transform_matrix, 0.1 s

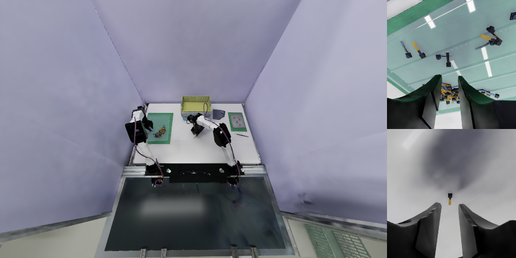R 326 -12 42, 11 -12 -99, -64 -77 2, 29. L 388 428 46, 4 13 -99, 93 -38 -1, 23. Camera -169 17 954, 52 -1 -85, -1 -100 1
right matrix: 0.758 -0.643 0.111 0.326 -0.631 -0.766 -0.123 -0.012 0.164 0.023 -0.986 0.042; gripper: 0.029
left matrix: 0.374 0.926 0.044 0.388 0.917 -0.377 0.128 0.428 0.135 -0.008 -0.991 0.046; gripper: 0.023

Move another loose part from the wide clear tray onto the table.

right matrix: 0.759 -0.643 0.107 0.326 -0.631 -0.766 -0.123 -0.012 0.161 0.025 -0.987 0.025; gripper: 0.030
left matrix: 0.378 0.925 0.038 0.386 0.917 -0.379 0.126 0.431 0.131 -0.013 -0.991 0.028
